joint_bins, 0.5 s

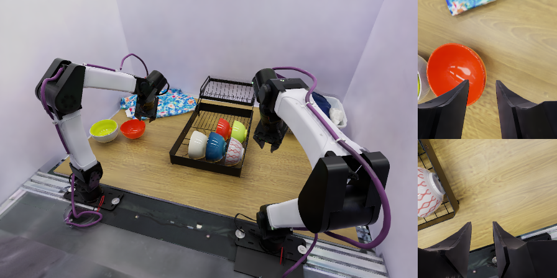R joints 24 62 66 -68 21 38, 212 -252 195, 50 -16 -85, -32 -95 -1, 29. L joints -17 95 66 -34 -34 -24, 367 279 99, 53 42 -74, 34 -90 -27, 37. Camera -330 -207 652, 74 20 -65, 27 -96 0

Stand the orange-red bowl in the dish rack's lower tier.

128 128 128 128 128 128 91 133 133 106 158 130 132 108
